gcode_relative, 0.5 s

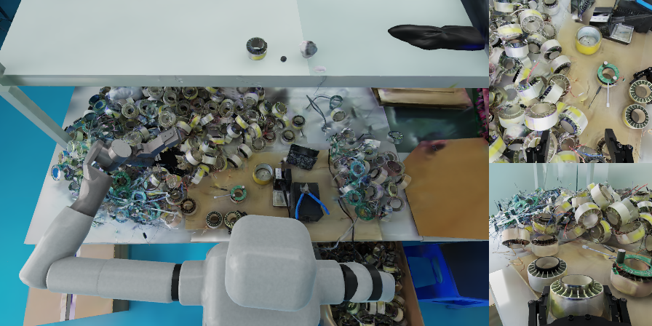R 244 75 26, 61 79 -6, 79 -61 0, 67. L 397 252 243, 23 -61 -76, -94 -35 -1, 70. Camera -26 52 1165, 42 -2 -91, 0 -100 2

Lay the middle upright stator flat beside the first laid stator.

T1 G91 G1 X-0.8 Y-1.5 Z-2.6 A0.2 B-0.3 C0.0 S70.2
T2 G91 G1 X0.0 Y0.0 Z0.0 A0.0 B0.0 C0.0 S70.2
